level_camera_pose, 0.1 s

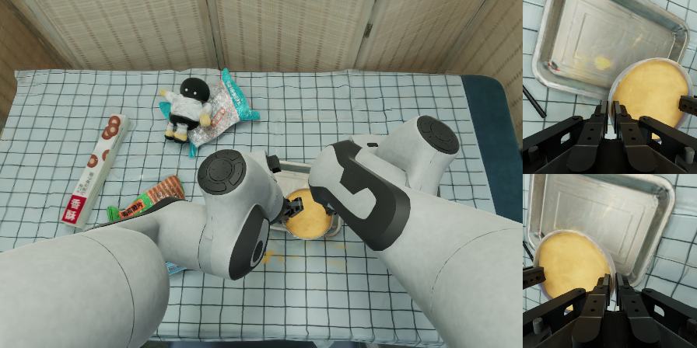R 143 757 223, -28 96 -5, 95 29 15, 7. L 26 756 204, 27 96 6, 95 -28 15, 6. Camera 860, -2 93 37, 100 2 0
R536689306472596495595529515007 L507689301527596506595472515006

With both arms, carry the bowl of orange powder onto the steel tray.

R540690313472596495595528516000 L510690308527596505595472516000
